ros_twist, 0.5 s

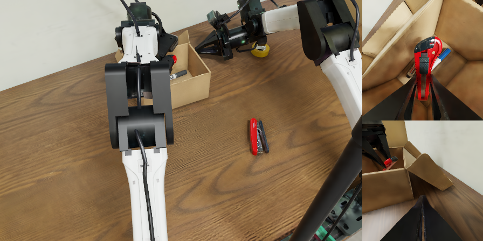R 593 -197 53, 39 87 -29, 91 -41 -1, 0. L 533 -31 69, 32 -38 -87, -83 -56 -6, 25. Camera -93 260 694, 56 -32 -76, -50 -87 0

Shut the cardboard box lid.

right_twist: {linear: {x: 0.000, y: 0.000, z: 0.000}, angular: {x: 0.00, y: 0.00, z: 0.00}}
right_gripper: {position: 0.000}
left_twist: {linear: {x: 0.000, y: 0.000, z: 0.000}, angular: {x: 0.00, y: 0.00, z: 0.00}}
left_gripper: {position: 0.040}
